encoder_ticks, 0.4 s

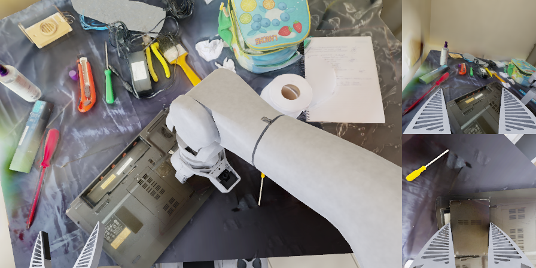R joints 40 4 -135 -61 -37 63 7, 502 9 60, 1 1 -100, -68 73 0, 81. L joints 141 -16 -10 -168 -17 30 -11, 357 260 173, 94 0 -35, 11 -95 30, 118. Camera 378 29 781, 28 -5 -96, -3 -100 4
2501,2092,507,1350,1623,2763,2133,81,3650,1862,1937,141,1854,2394,1922,118

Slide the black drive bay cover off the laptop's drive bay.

2525,2115,520,1290,1691,2727,2196,76,3650,1862,1937,141,1854,2394,1922,118
